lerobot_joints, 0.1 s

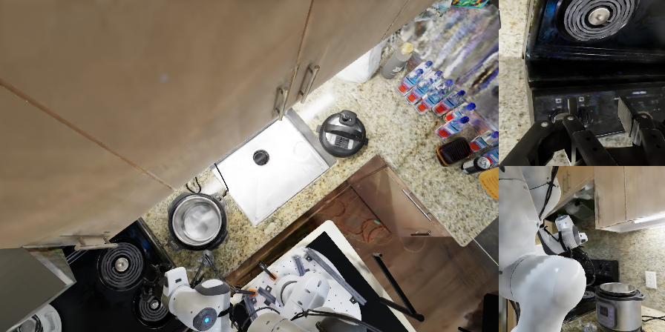R joints 18 -25 20 -154 -14 179 42, 431 340 499, 66 32 -68, -27 95 18, 41. Camera 300 -9 1690, 17 -14 -98, -64 -77 0
{"j1.pos": 17.8, "j2.pos": -25.1, "j3.pos": 20.4, "j4.pos": -154.3, "j5.pos": -13.6, "j6.pos": 178.6, "j7.pos": 42.2, "grip.pos": 55}

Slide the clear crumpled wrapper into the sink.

{"j1.pos": 3.6, "j2.pos": -21.0, "j3.pos": 35.0, "j4.pos": -158.2, "j5.pos": -17.0, "j6.pos": 172.3, "j7.pos": 62.6, "grip.pos": 55}
